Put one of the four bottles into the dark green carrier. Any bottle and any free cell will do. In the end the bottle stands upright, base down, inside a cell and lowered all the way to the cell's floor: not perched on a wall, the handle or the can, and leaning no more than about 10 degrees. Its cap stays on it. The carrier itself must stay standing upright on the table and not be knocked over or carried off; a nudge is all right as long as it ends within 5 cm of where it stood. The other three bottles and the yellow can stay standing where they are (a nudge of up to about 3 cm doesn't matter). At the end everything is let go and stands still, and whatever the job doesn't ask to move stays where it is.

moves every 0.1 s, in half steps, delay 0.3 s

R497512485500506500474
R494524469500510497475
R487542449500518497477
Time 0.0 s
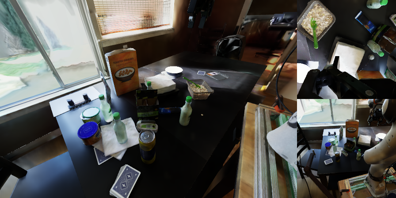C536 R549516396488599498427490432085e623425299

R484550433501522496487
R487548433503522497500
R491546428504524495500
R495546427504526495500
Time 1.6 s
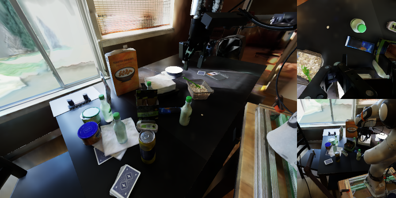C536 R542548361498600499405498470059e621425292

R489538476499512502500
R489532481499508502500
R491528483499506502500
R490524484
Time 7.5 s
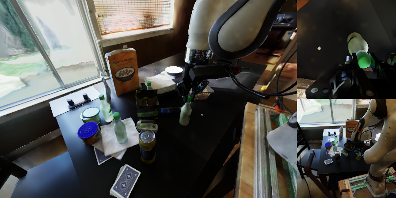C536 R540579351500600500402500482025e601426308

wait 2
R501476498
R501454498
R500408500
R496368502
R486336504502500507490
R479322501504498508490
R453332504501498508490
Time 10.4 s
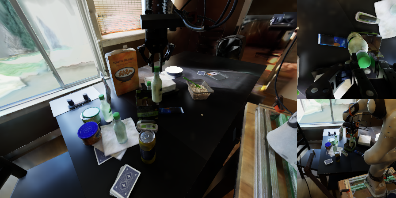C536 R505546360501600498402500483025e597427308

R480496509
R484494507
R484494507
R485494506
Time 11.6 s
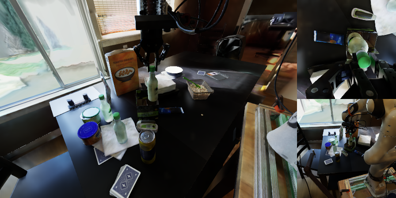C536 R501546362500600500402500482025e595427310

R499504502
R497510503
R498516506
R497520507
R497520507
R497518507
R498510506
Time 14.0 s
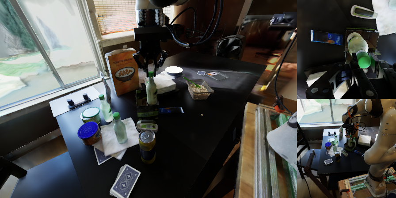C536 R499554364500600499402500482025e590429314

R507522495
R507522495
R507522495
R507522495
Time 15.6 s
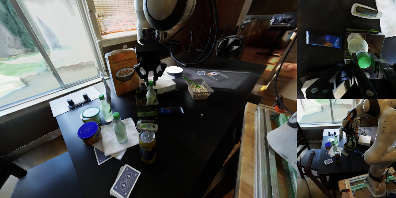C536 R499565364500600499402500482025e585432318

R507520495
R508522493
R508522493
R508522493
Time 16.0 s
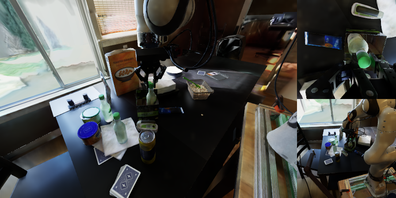C536 R499568364500600499402500482025e584433319

R507520495
R507520495
R507520495
R507520495
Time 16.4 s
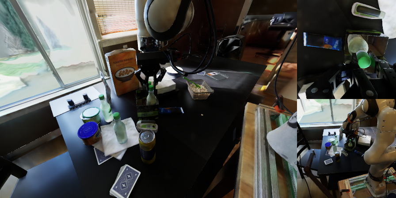C536 R499571364500600499402500482025e582434321

R507520495
R508520496
R508520496
R507520495
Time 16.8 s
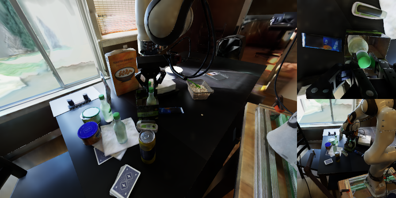C536 R499574364500600499402500482025e581435322

R508520493
R508520493
R508520493
R507520495
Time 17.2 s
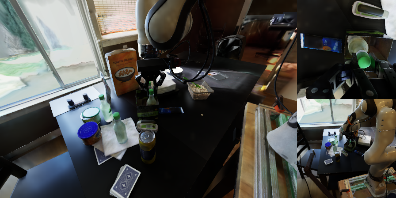C536 R499577364500600499402500482025e579436323

R507520495
R500500500
hold
hold
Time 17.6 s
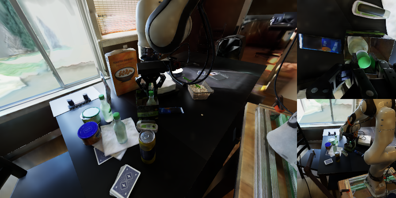C536 R499578364500600499402500482025e578437324

hold
R501500498500500500522
R501500498500500500522
R501500498500500500522
R501500498500500500514
R503502497500500500506
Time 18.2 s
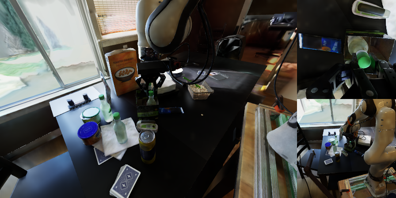C536 R499578364500600500402500482028e578437324

R503502497
R503502497
R503502497
R504502498
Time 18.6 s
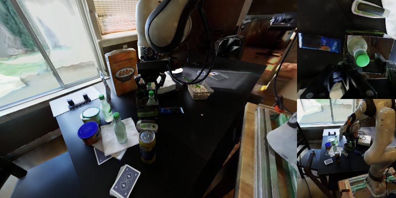C536 R498578364500600500402500482046e578437323

R504502498
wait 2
R501480498
R500460500
R500414500500500500513
R501374498498500499513
R504342495498500499536
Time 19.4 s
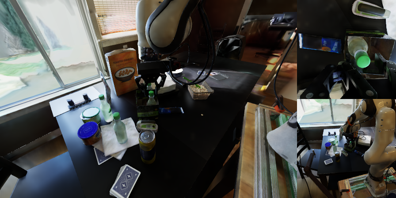C536 R499578364500600500402500482047e579436323

R505328491496500499526
R507372485496498499525
R507422482494496501517
R507468482493496499508
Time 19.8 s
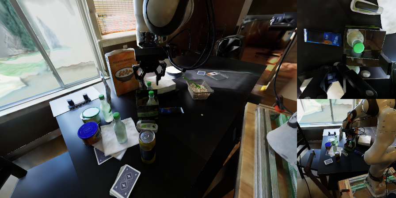C536 R498564366500600502401500484064e584432319

R507492482491496498500
R505500484493496497500
R504498485494496498500
R502496488496496499500
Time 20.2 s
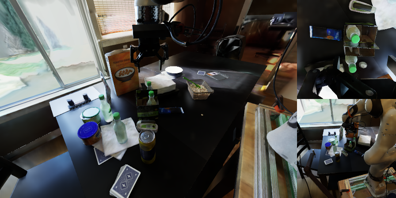C536 R498551366499600503401499484085e591429313

R501496493
R501496498
R500494503
R500494503
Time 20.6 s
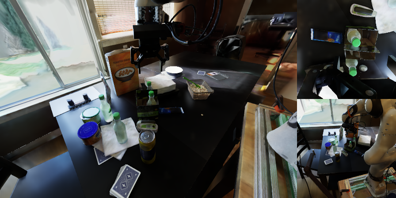C536 R499552364500600500402500483085e591429313

R500494503
R499496502
hold
hold
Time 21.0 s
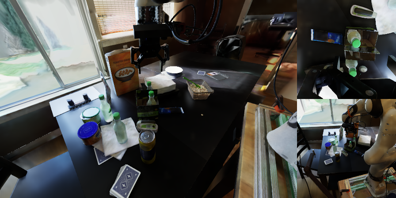C536 R499551364500600500402500482085e591429313

hold
hold
hold
hold
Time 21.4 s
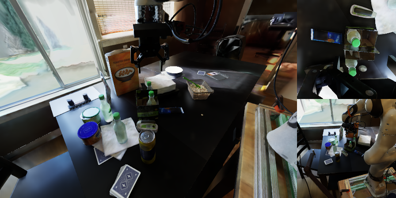C536 R499551364500600500402500482085e591429313

hold
hold
hold
hold
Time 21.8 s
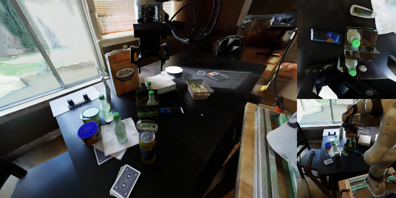C536 R499551364500600500402500482085e591429313

hold
hold
hold
hold
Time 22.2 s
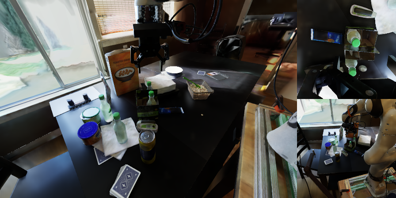C536 R499551364500600500402500482085e591429313

hold
hold
hold
hold
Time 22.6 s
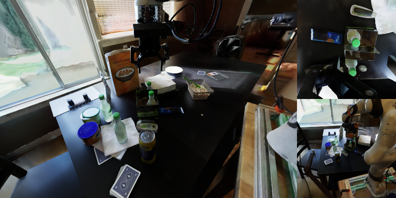C536 R499551364500600500402500482085e591429313

done
